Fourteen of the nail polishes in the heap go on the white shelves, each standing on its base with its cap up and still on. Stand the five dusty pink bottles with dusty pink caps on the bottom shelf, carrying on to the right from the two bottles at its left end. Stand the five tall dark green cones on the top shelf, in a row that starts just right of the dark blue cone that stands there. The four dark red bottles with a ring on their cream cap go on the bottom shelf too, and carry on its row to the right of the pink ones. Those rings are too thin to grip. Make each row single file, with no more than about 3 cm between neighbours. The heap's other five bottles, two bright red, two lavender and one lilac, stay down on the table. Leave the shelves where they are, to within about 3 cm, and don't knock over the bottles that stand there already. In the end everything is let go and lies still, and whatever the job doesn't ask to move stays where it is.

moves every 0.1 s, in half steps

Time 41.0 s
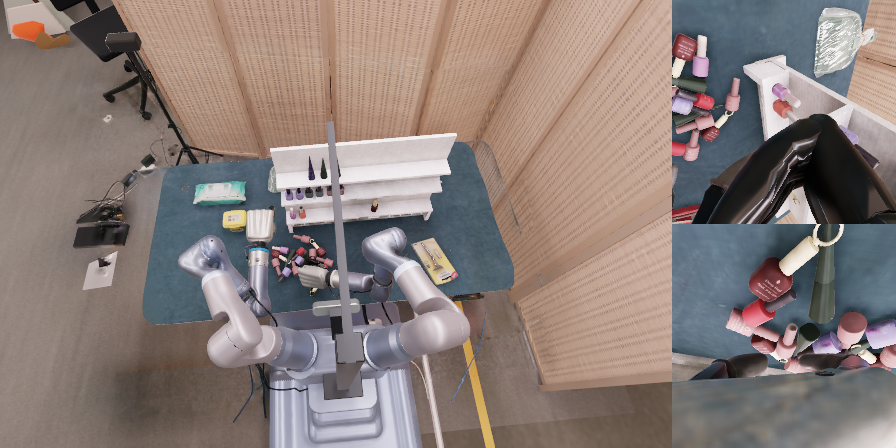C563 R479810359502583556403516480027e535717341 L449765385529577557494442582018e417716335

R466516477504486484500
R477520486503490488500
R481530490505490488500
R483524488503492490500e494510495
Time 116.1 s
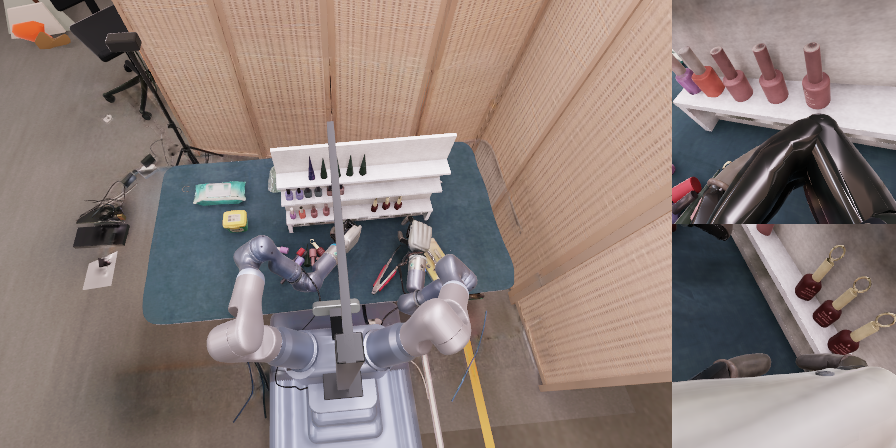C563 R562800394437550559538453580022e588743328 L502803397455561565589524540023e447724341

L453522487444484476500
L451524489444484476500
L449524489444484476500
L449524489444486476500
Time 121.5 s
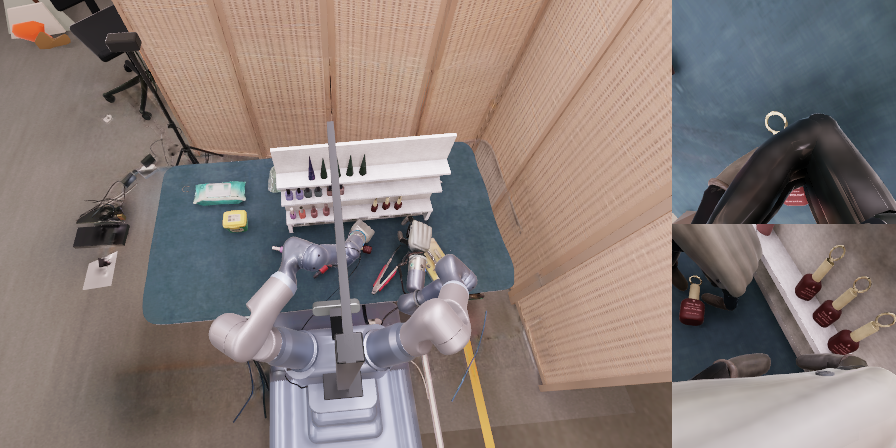C563 R562800394437550559538453580022e588743328 L523824386493596474548526584021e484714332

hold
hold
hold
hold
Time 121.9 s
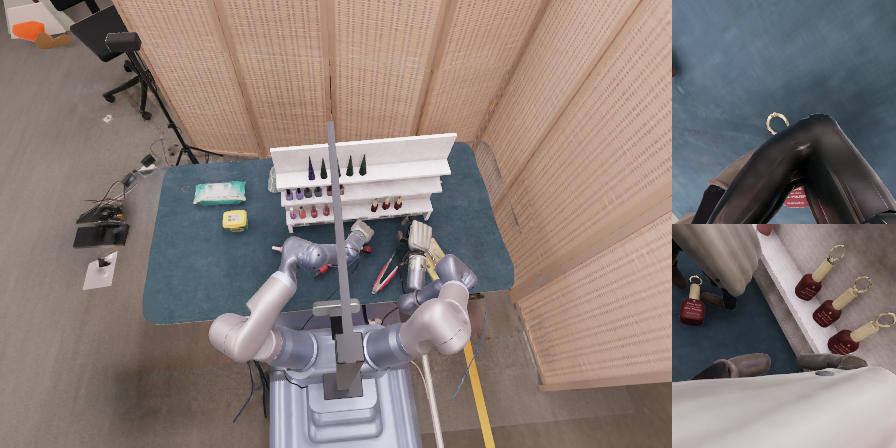C563 R562800394437550559538453580022e588743328 L523824386493596474548526584021e484713333

hold
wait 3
L500474500
L500448500
L477422506513490491500
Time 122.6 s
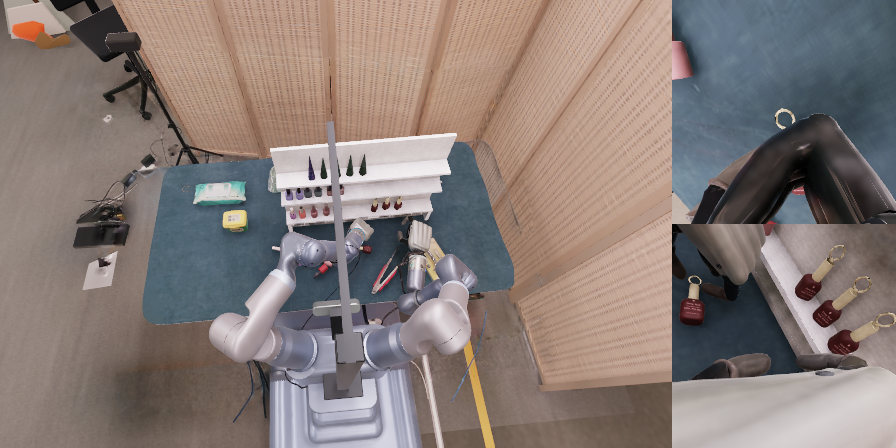C563 R562800394437550559538453580022e588743328 L522818386495596474546525585021e482708334

L451412505522482482500
L409430505530482481500
L385448507535474475500
R475508492489500491510 L367470499533472475500
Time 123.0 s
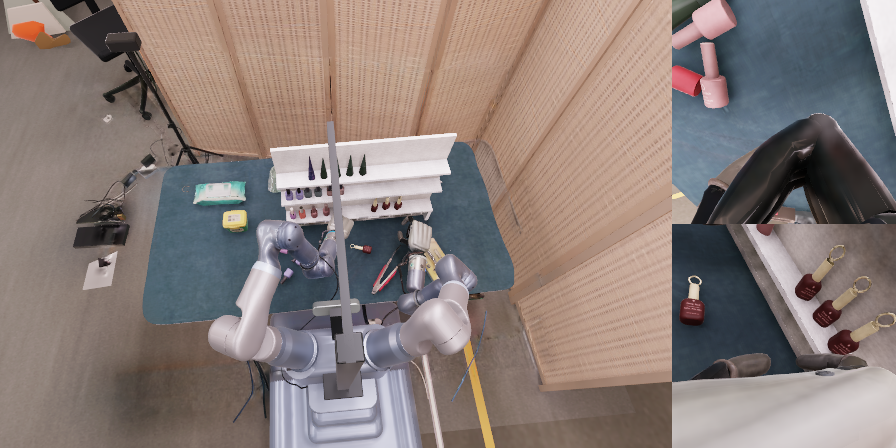C563 R562801394438553558537454581023e587743328 L504805387515599495533500594021e468702341

R449516485478502482510 L367476499533474475500
R424516480472502479507 L363482501532474477500
R416518476468502477500 L366490497530474477500
R422518478470500481500e451494523 L386496495524478482500e418574496
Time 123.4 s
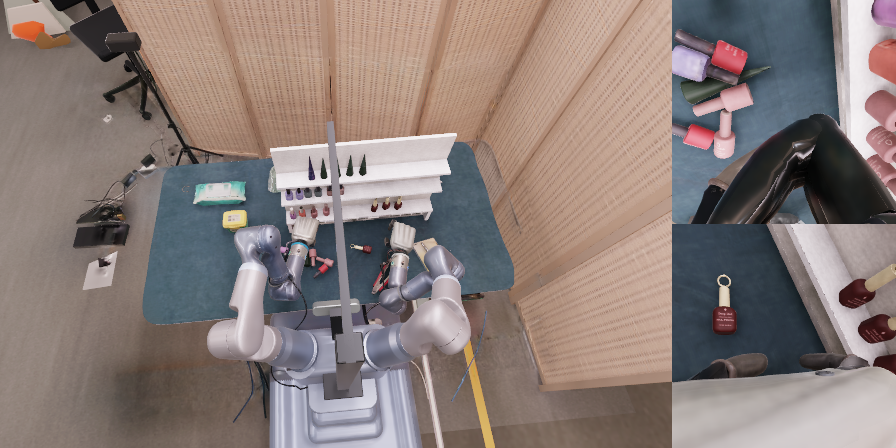C563 R548805390450573546531465589028e579741334 L478801387531593521513474596021e452714343

R435514482473502483500e456498514 L406496495519482486500e429562489
R465508491487502493500 L452498495511490491500
R482502496 L482502498
L504500498
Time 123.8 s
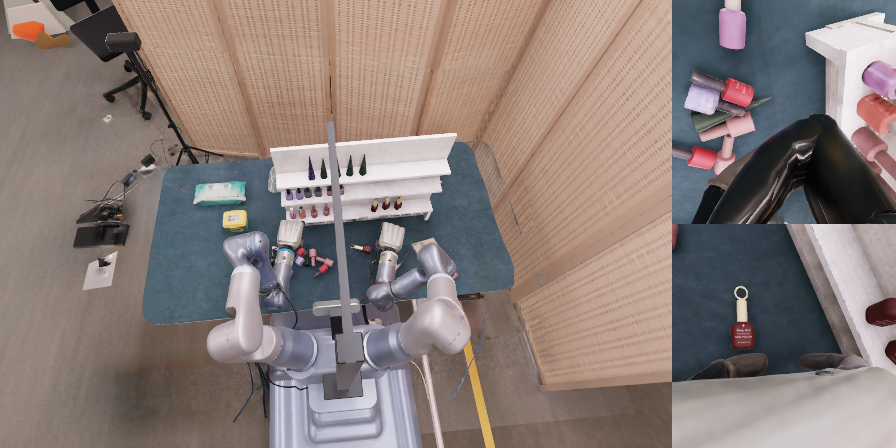C563 R542806388454579540530471591028e574740336 L469800387534590529506467594021e445720342

hold
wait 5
R478506496487500491500
R454512494476500482500
R434510494473498483500
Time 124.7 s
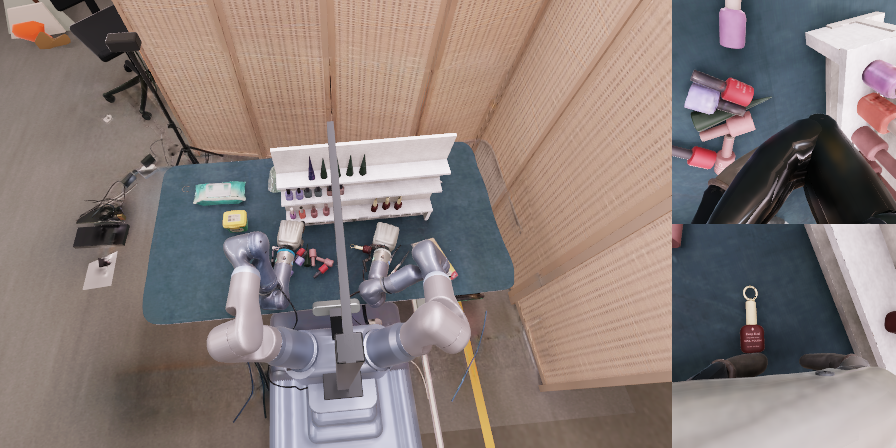C563 R537808387463587531528479594028e568739337 L469800387534590529506467594021e445721342

R438514492474498481500
R444518493472498479500
R444522493472498481500
R452532495475500484500
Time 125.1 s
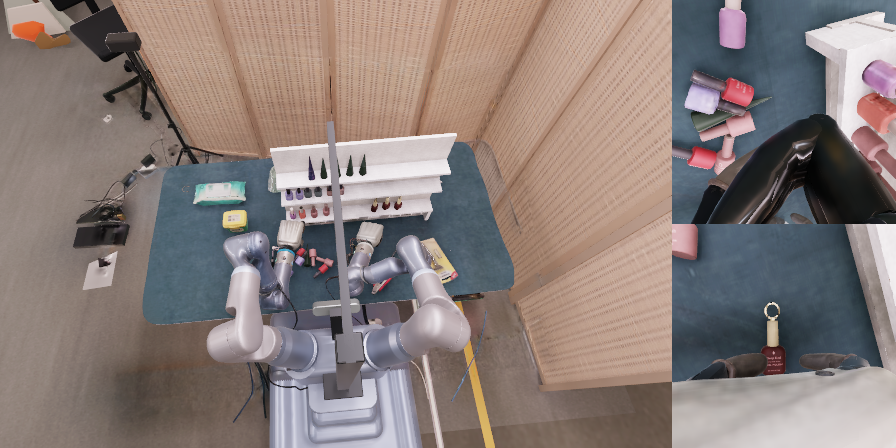C563 R528812386477596513525493597028e556737339 L469800387534590529506467594021e445721342

R462538494481500488500
R473534493487498493500
R484528496492498495500
R492524499e476498496
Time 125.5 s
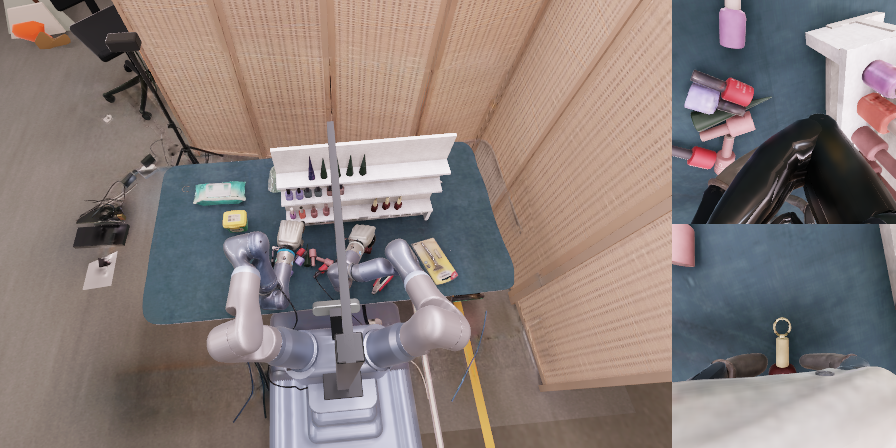C563 R524819385482598505525499597028e549738337 L469800387534590529506467594021e445721342

R496522500e480498496
R496518500
R496512500
R496512500
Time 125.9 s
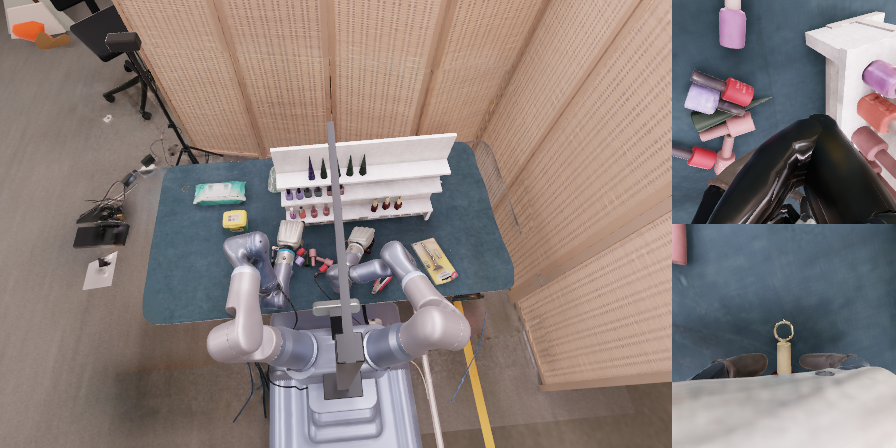C563 R523822385483598505525500597028e547738337 L469800387534590529506467594021e445721342

R498512502
R496514500e486498497
R498514500e484496498
R496508500498498498468
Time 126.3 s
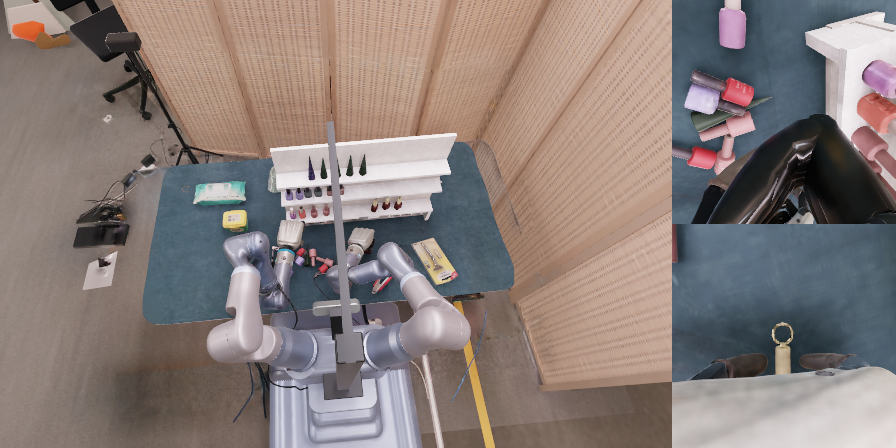C563 R523825385483598505524500597020e545738336 L469800387534590529506467594021e445721342

R496502500498500498468
R496500500500500500490
R496500500500500502492
R498498502500498500492
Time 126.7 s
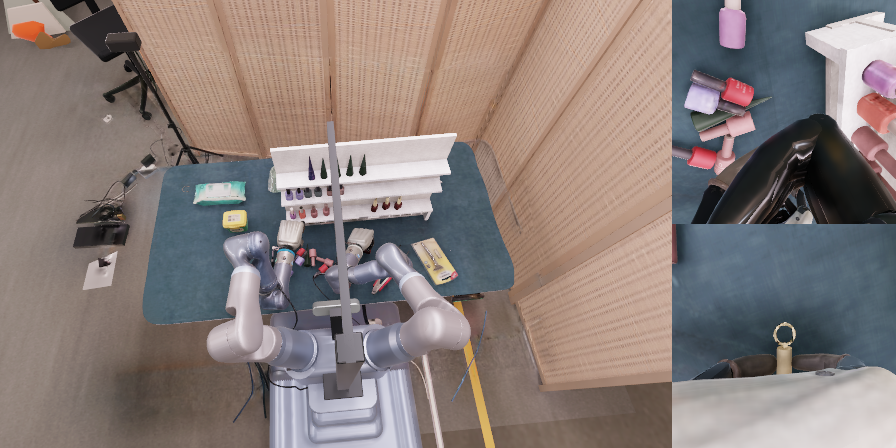C563 R523825385483598504525500597011e544738336 L469800387534590529506467594021e445721342

R500498502500498500492
hold
hold
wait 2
R500472500502502502492
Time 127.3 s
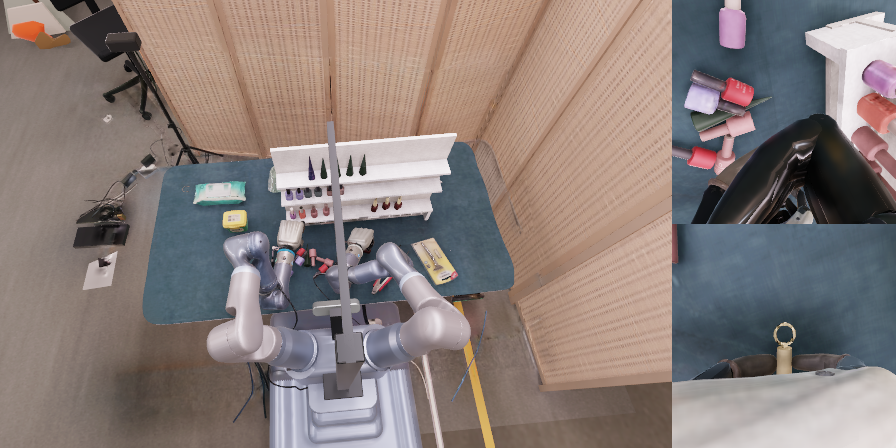C563 R523824385483598504524500597011e545737337 L469800387534590529506467594021e445721342

R500442502
R519420510515510513492
R533412513526518527492
R559432516533524531492
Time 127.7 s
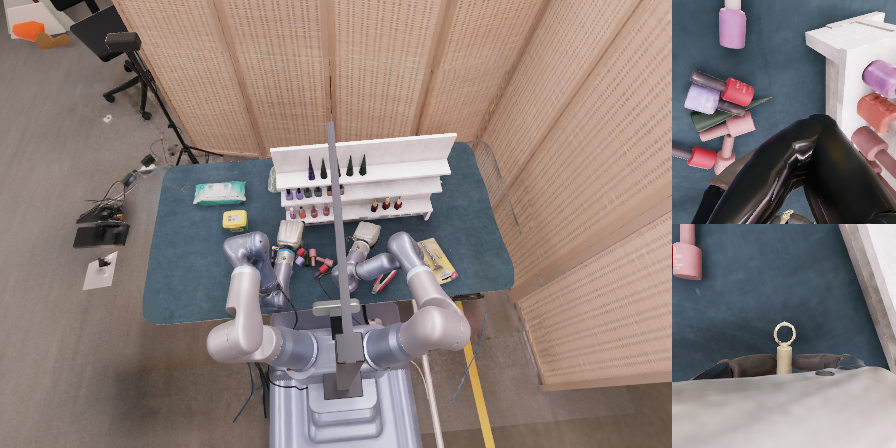C563 R526809387469593518533492594011e553733341 L469800387534590529506467594021e445721342

R568448523537528536492
R576466520537528536492
R578468522539528538492
R580474520537526538492
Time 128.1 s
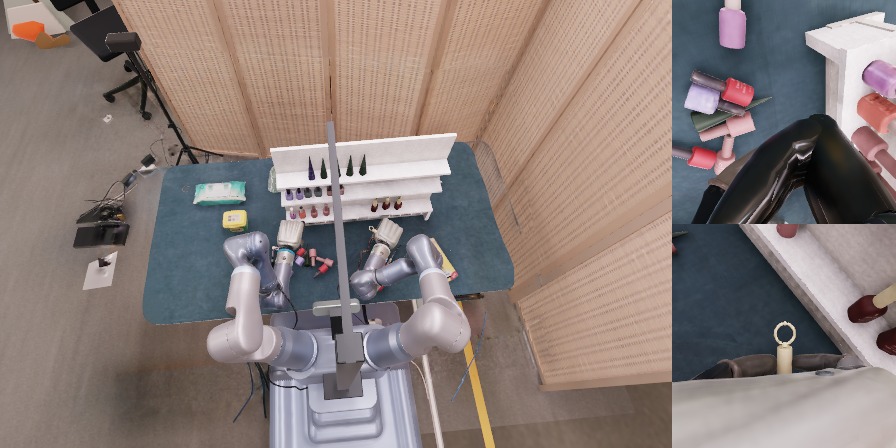C563 R540801391452572550555481581011e567737339 L469800387534590529506467594021e445721342

R580476522537526538492
R580478522537528538492
R580480522537528536492
R580480524537528536492
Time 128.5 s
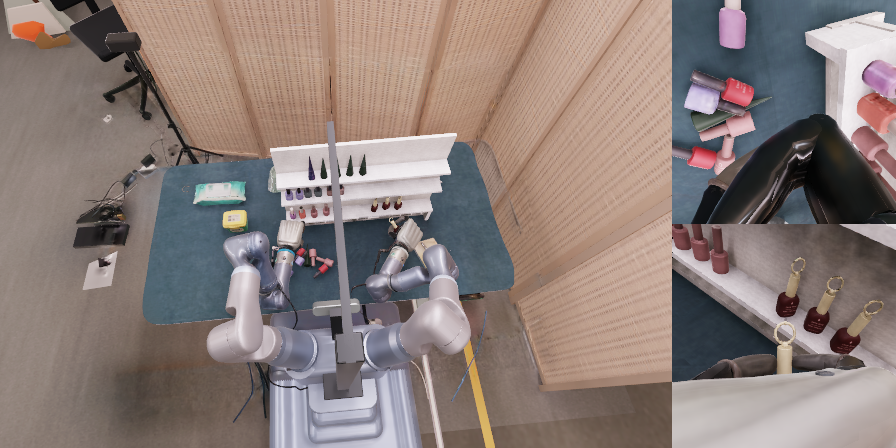C563 R556796397448540576575480562011e577742333 L469800387534590529506467594021e445721342

R574484523537528538492
R570484527536528540492
R565486530536526540492
R554488539535526538492
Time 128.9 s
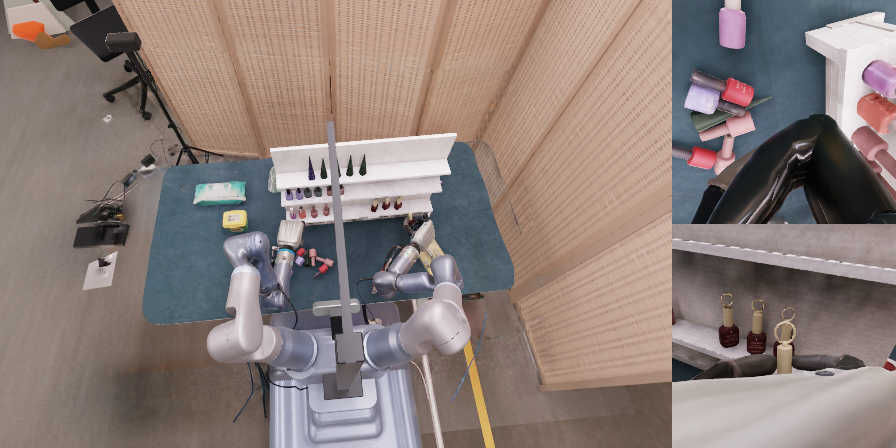C563 R571792403459502591590490541011e580747328 L469800387534590529506467594021e445721342

R545490549533526535492
R518494558522516526492
R496498564513508515492
R486504557505502507492
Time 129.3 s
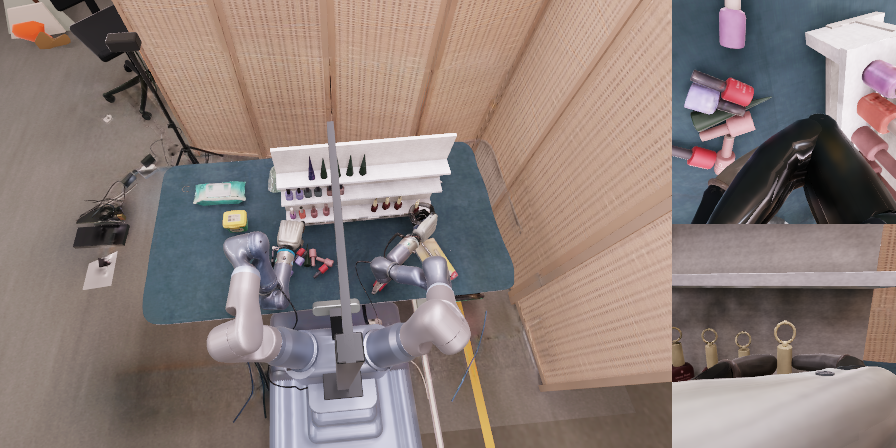C563 R575791415470483594595499531011e573750328 L469800387534590529506467594021e445721342

R484508545
R487510531
R488514523
R493518513
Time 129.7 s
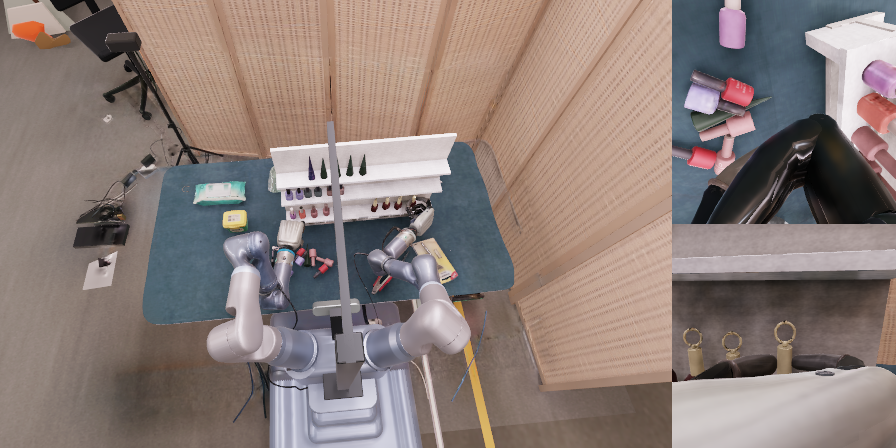C563 R574793421470483594595499531011e567750329 L469800387534590529506467594021e445721342

R493516507
R496510504
R496504502
R496502500
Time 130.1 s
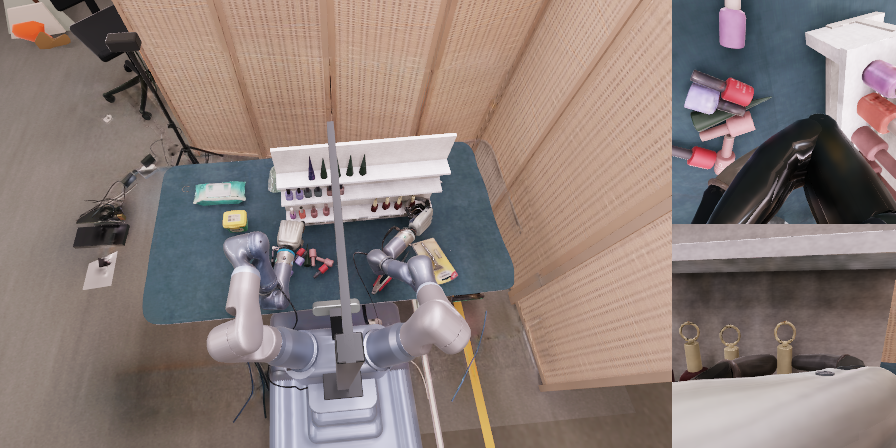C563 R573794422469483594595499531011e564751329 L469800387534590529506467594021e445721342

hold
hold
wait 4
R500500500500500502519
R500500500500500502519
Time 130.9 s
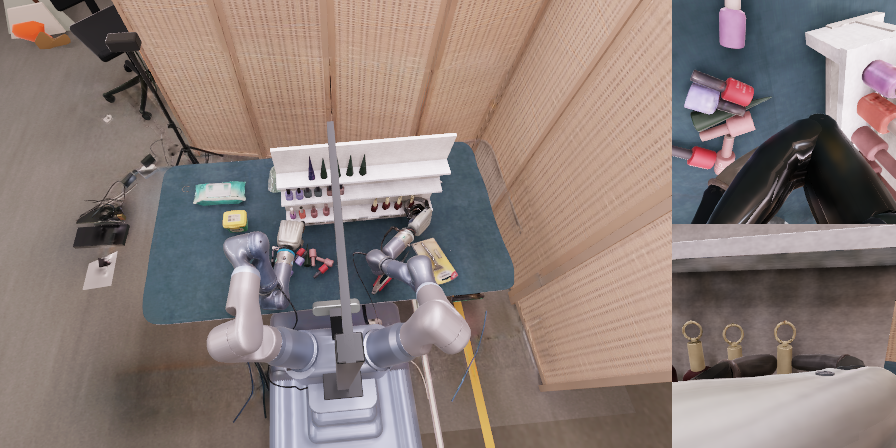C563 R573794422469483594595500531015e564751329 L469800387534590529506467594021e445721342

R502498500500502500512
R504500498500502498505
hold
hold
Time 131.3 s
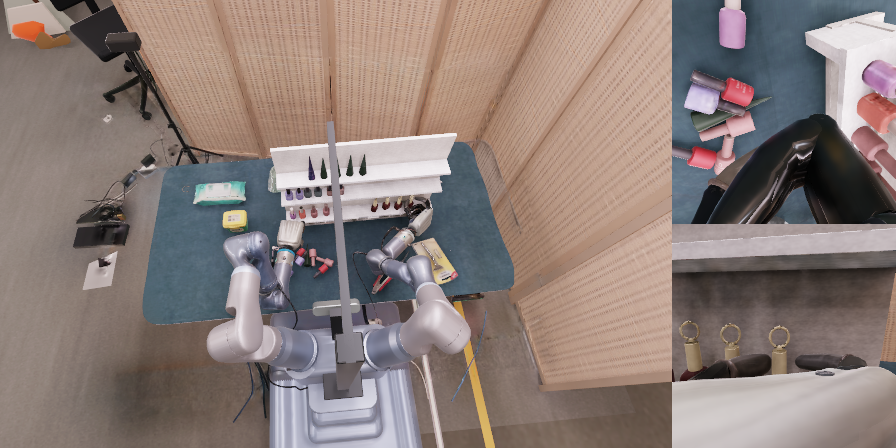C563 R573794421470483594595500530020e564751328 L469800387534590529506467594022e445721342

hold
R506500482
R512500463
R530502437499498492500 L513514487485512505509
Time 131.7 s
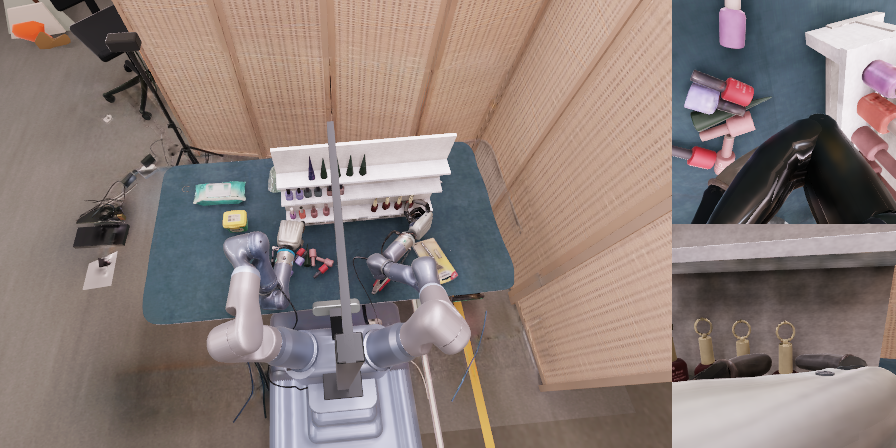C563 R573795416468483593595500532020e569751327 L470801386534590527508469595023e445719342

R536504421497494486500 L527528472471524509509
R540516418495488473500 L538536463462536514506
R538522423494482463500 L540538460460540516500
R530526435494482463500 L538536461462538516500
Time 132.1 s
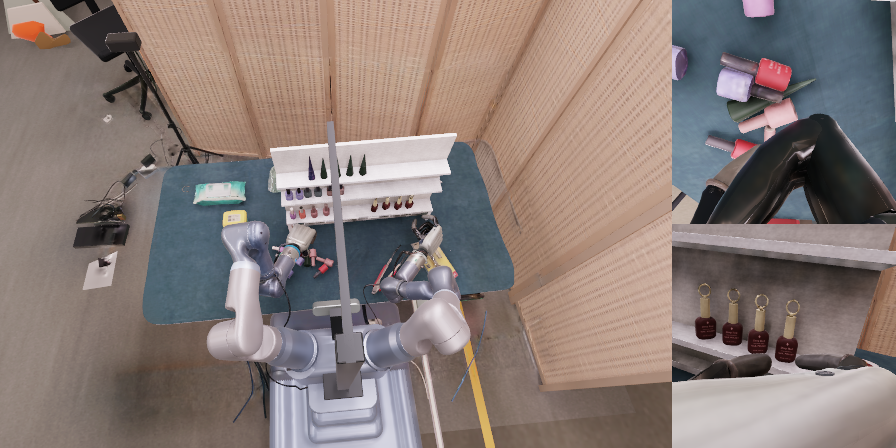C563 R579798401457494590589484542020e581753321 L478809378528596495532496595027e447707344

R525524446493482465500 L531532467464534515500
R515514473496490480500 L515516485481518508500
R511502491499498492500 L502502500496506504500
hold
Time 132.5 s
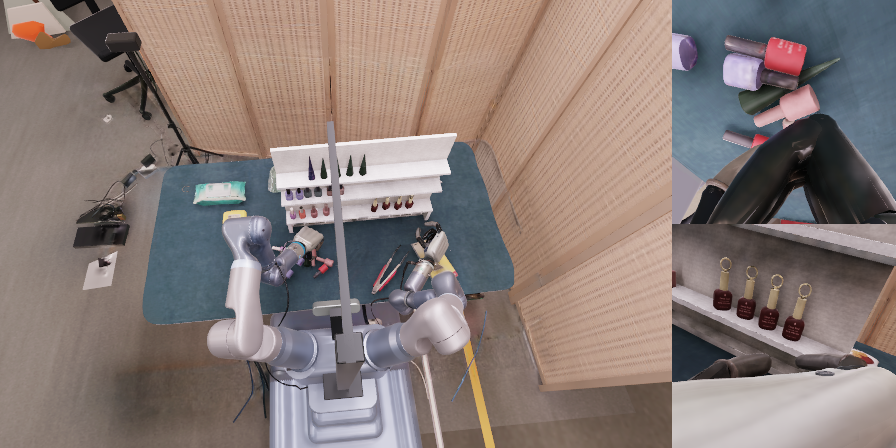C563 R582801396451501587584475547021e584754317 L481812375522596481543508590027e449701344

hold
L496498502
L496498502
hold
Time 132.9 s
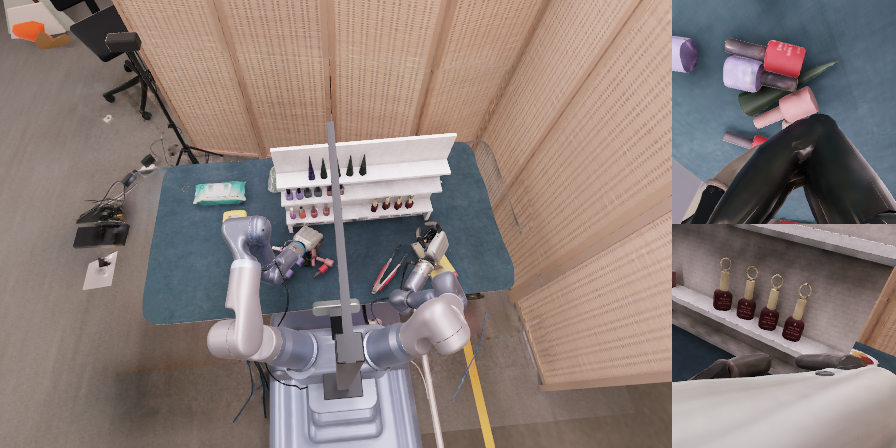C563 R582801396451501587584474547021e584754317 L481812375522596481543508590027e449700344

hold
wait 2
L513502493489508505500
L525504486479518510500
L531516493479522510500
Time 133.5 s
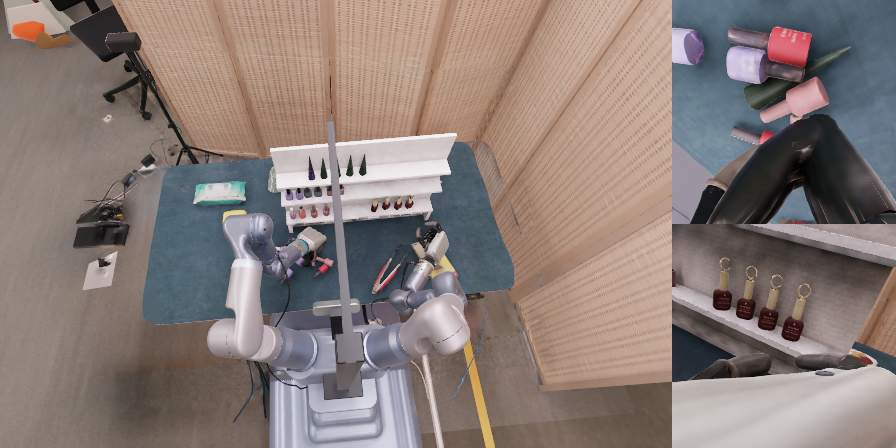C563 R582801396451502587584474547021e584754317 L484813373516594470549519585027e451697344

L526528497481520506500
L515524493487512505500
L507524495494506503500
L504526498
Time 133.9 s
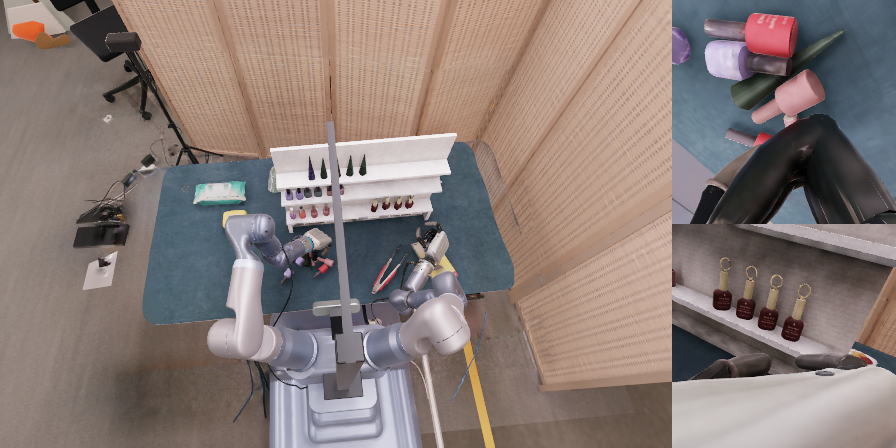C563 R582801396451502587584474547021e584754317 L486818373510592463554526580027e452698344

L504526498
L502522496
L502514496
L502514498
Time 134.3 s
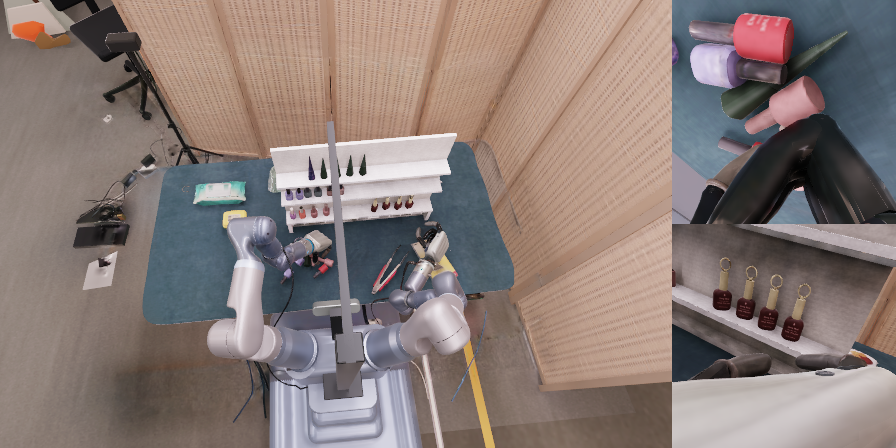C563 R582801396451502587584474547021e584754317 L486821372510592462554527579027e452701344

L502514500
L502516500
L502516500
L502510500500500500469
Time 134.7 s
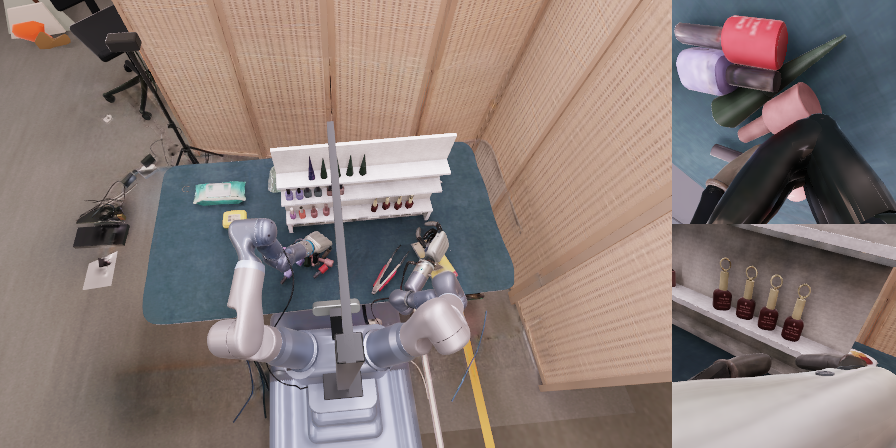C563 R582801396451502587584474547021e584754317 L486824373510592462555527579020e452704344

L502504498500500500469
L502502500500500500490
L502502500500502500490
L500502500500502500490
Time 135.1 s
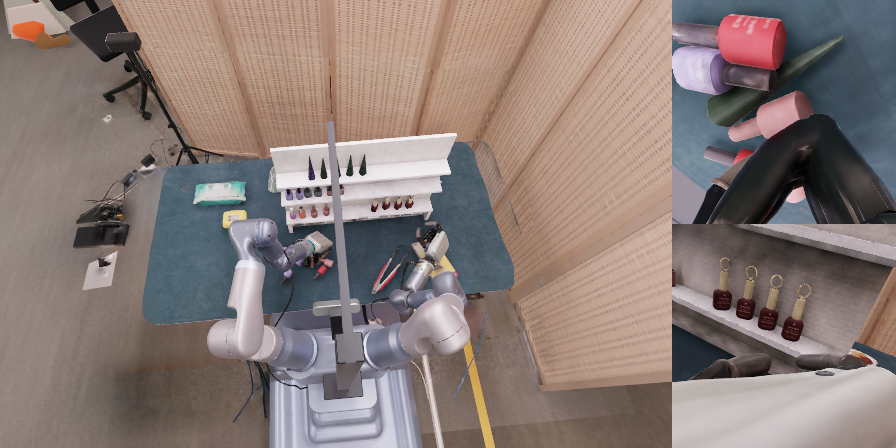C563 R582801396451502587584474547021e584754317 L486824373510592462555527579013e452704344

hold
hold
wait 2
L502474498
L502448498
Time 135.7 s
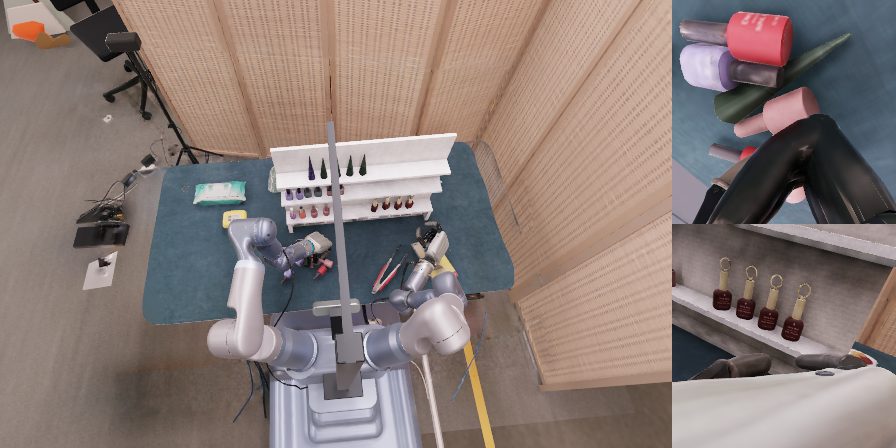C563 R582801396451502587584474547021e584754317 L486822372510592461555527579013e454701343

L511422511515510508491
L518412520528518517491
L532426523538524524491
L535444528541528528491
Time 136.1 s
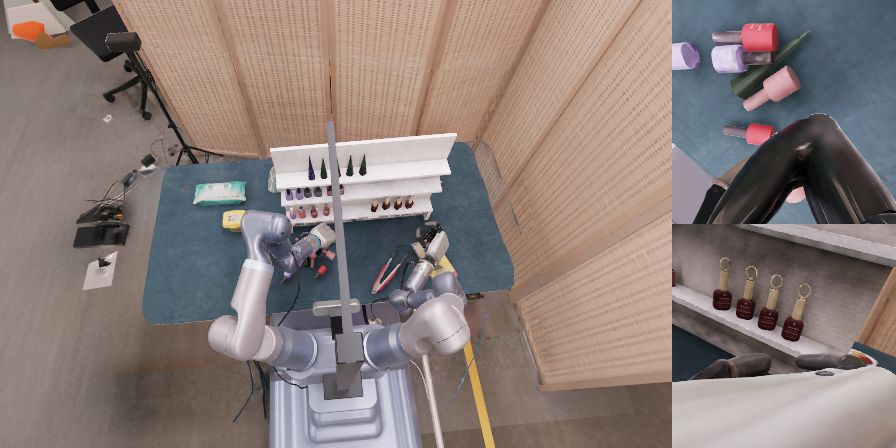C563 R582801396451502587584474547021e584754317 L490807376493598481562519576013e466690339

L542462524541530530491
L544470526543530530491
L545474529543530530491
L545478529543530530491
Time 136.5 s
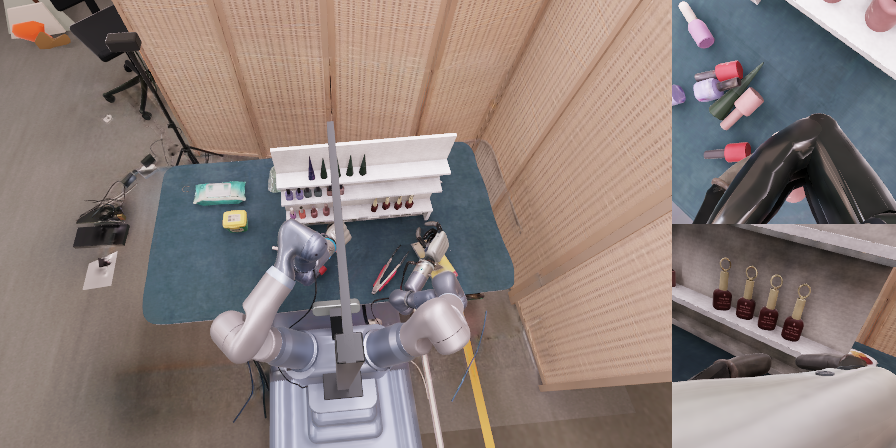C563 R582801396451502587584474547021e584754317 L498801382471595514574513567013e486693330

L547478531543530528491
L547480529543530528491
L545480531543530530491
L547482533543530530491
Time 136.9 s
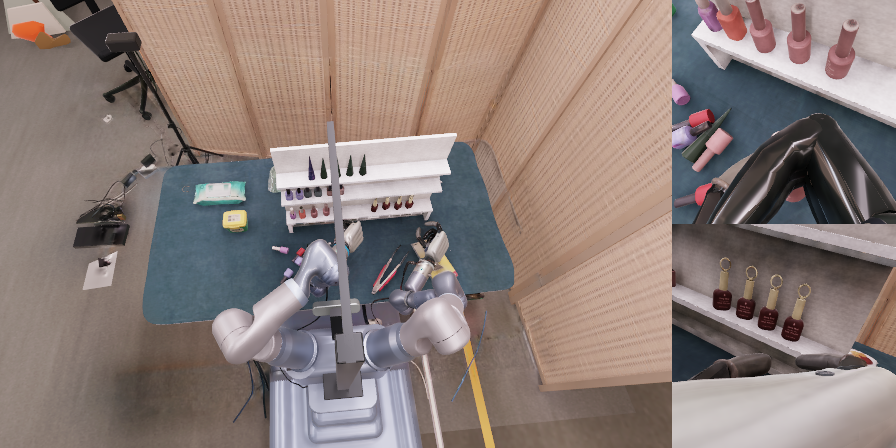C563 R582801396451502587584474547021e584754317 L507797388459577548584511554013e498704320

L545482535543530528491
L543482534541530528491e503558486
L539484538541528530491e490558503
L534486542542526526491
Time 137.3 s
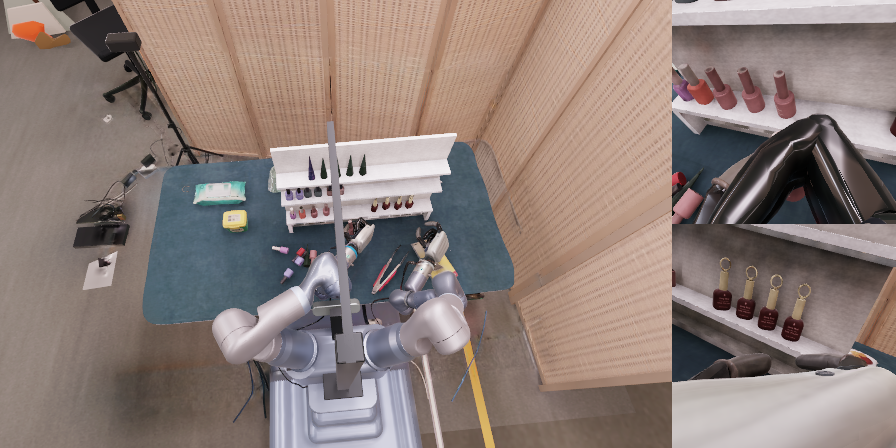C563 R582801396451502587584474547021e584754317 L515793396458548577591516539013e499715317

L523490550538526526491
L514492558536524526491e452554540
L500496562523516516491e442532555
L484502561510506503491
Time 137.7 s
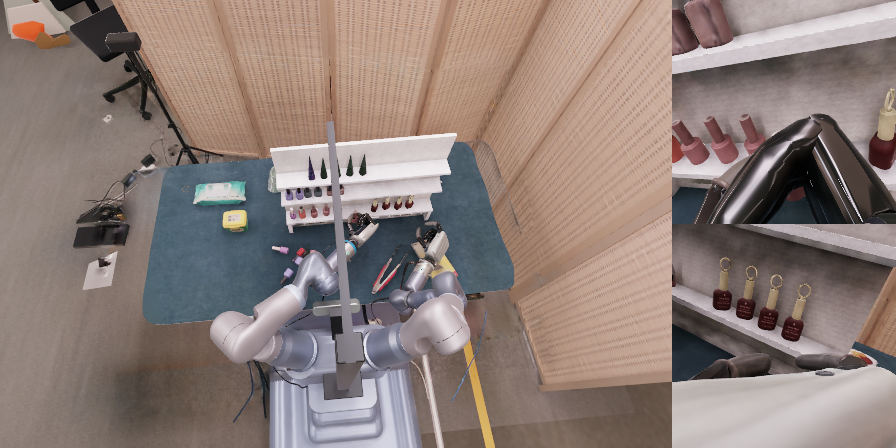C563 R582801396451502587584474547021e584754317 L518792407465526590593522530013e492725322

L482498557506502503491
L488504543e458508534
L491510529e459506532
L489508527
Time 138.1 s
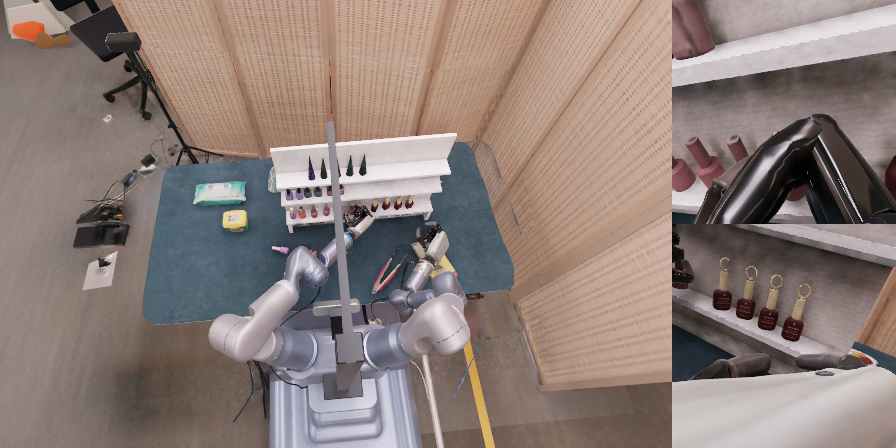C563 R582801396451502587584474547021e584754317 L516793415466524591593523529013e485728327

L492512517
L497514508
L500510502e483506508
Le487500509
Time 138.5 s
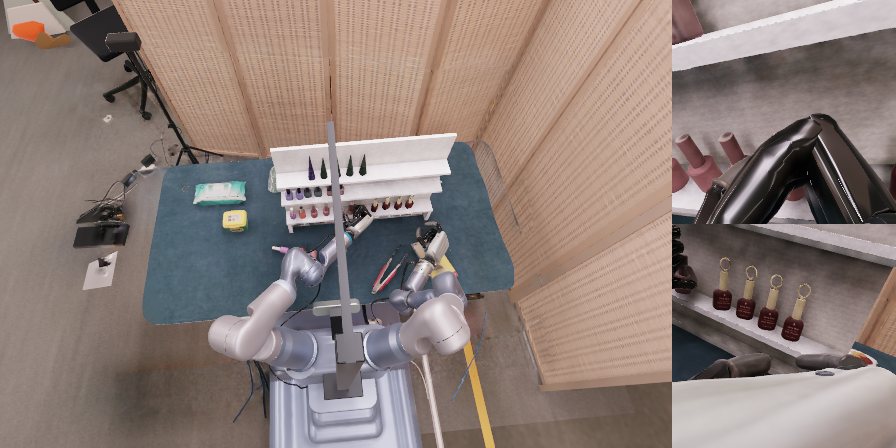C563 R582801396451502587584474547021e584754317 L516795416466524591593523529013e481730328

L498498504
L498496504
L500496502
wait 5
L500500500500500500518
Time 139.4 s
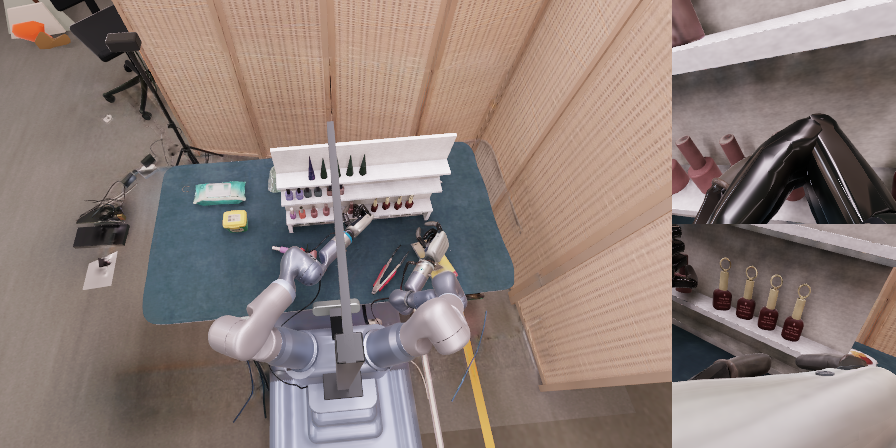C563 R582801396451502587584474547021e584754317 L515795416465524591593523529012e481730329

L500500500500500500518
L500500500500500500513
hold
hold
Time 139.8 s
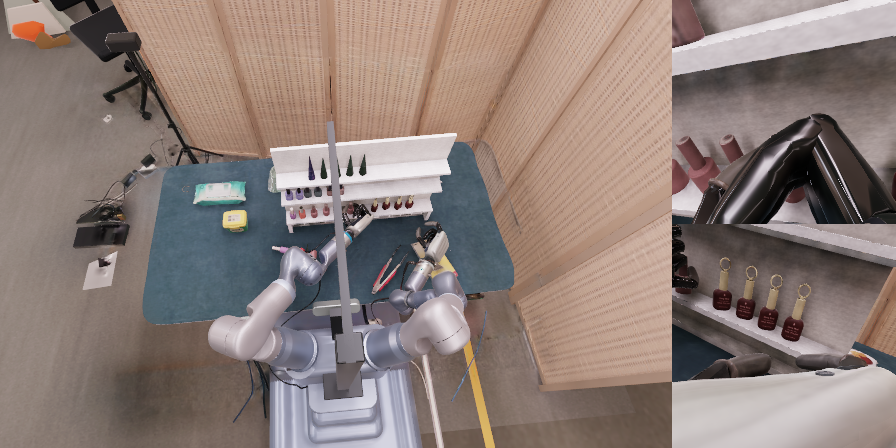C563 R582801396451502587584474547021e584754317 L515795416465524591593523529021e481729329

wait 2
L508500477
L517500453
L511508431482500500500
L496518419466498501500e514420521
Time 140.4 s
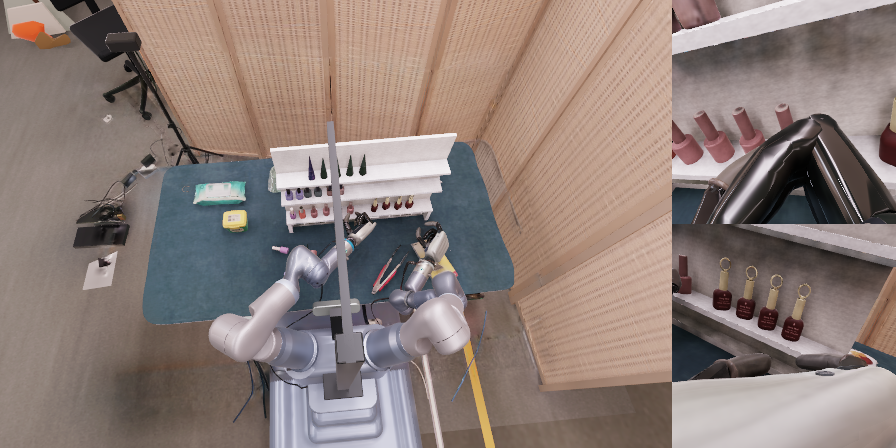C563 R582801396451502587584474547021e584754317 L516797406465531588592526528021e485723329

L466516434456498502515e484402541
L443522450446498497515
L417526464445496503509
L409530469445496505500
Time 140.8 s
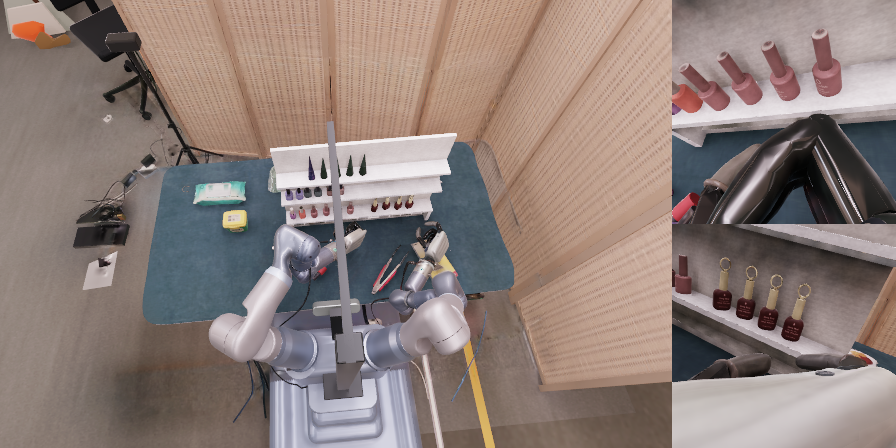C563 R582801396451502587584474547021e584754317 L506803394465562570593534517032e478706336

L400532474445498505500
L394534478447498505500
L401530482455498506500
L415526490463498506500
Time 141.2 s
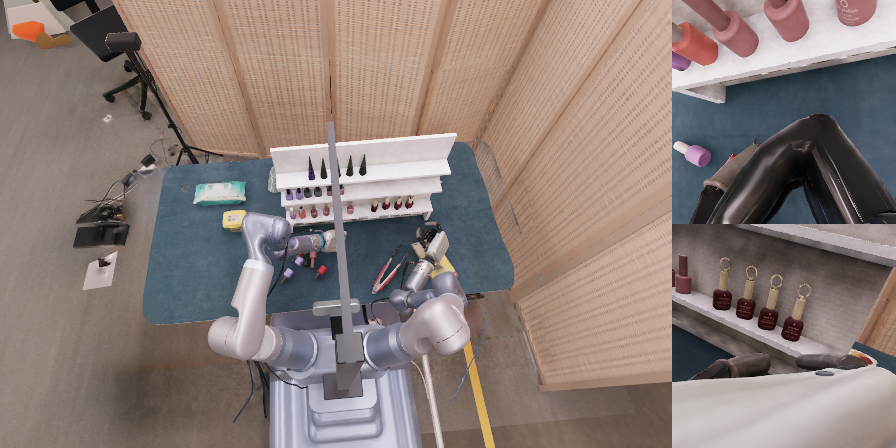C563 R582801396451502587584474547021e584754317 L489810388463584541592538505032e462696342

L450514499482500504500
L475504506
L496500502
hold
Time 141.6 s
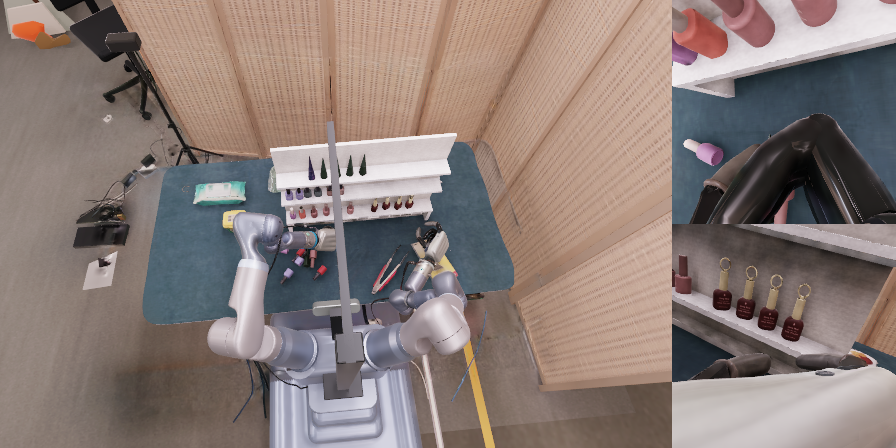C563 R582801396451502587584474547021e584754317 L484811388462585537592540503032e457696343

hold
hold
L483496504487500489473
L471492507474500475473
L456486520475502471487
